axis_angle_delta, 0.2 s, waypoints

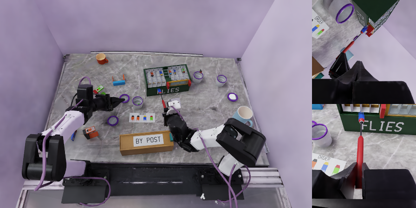R 302 -64 102, 94 23 -24, 24 -97 0, 12. L 332 159 161, 59 -59 -55, 71 6 70, 0. Camera -164 16 965, 51 -3 -86, -1 -100 2

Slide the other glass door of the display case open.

right position: 0.6 -0.8 0.4; rotation: -0.21 -0.67 0.72 2.3; gripper: 0.0
left position: 0.0 0.0 0.0; rotation: 0.43 -0.38 -0.82 0.1
